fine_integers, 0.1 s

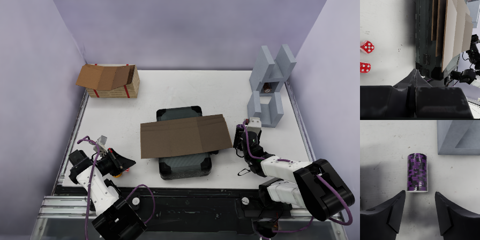R 277 -253 42, 87 -10 -48, -11 -99 0, 52. L 141 239 97, 66 -58 -48, 8 -58 81, 0. Camera -203 21 949, 54 2 -84, 0 -100 -2
27689,-25321,4227,26444,-1476,15739,5207,14058,23875,9721,21001,4894,7432,0

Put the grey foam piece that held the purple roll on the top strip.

26897,-24876,7538,26981,-860,14941,5222,14061,23874,9728,21001,4893,7433,0
